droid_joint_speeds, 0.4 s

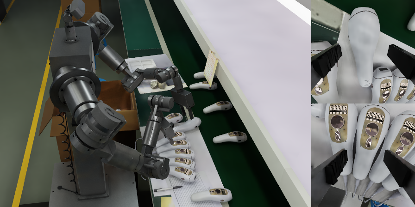R joints 135 -86 -127 -93 15 116 35, 389 -104 95, 32 11 -94, 32 -95 0, 58. L joints 42 94 -45 -71 -19 98 -83, 538 97 93, 27 -18 -94, 35 -90 28, 75. Camera 103 -1553 1337, 12 82 -56, 99 -14 0

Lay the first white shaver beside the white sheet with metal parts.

[0.00, 0.00, 0.00, 0.00, 0.00, 0.00, 0.00, 0.39, 0.07, 0.04, 0.02, 0.04, 0.02, -0.06, -0.03, 0.22]
